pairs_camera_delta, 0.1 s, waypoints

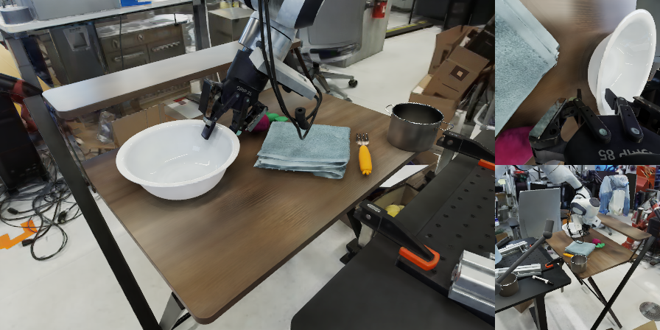R -58 -55 626, -46 85 26, -73 -20 -65, 48. Camera 368, -3 -81 -58

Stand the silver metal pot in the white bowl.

position x=+2 y=-1 z=-4 rotation rx=-0.4 ry=-0.1 rz=+0.0 grip=-1
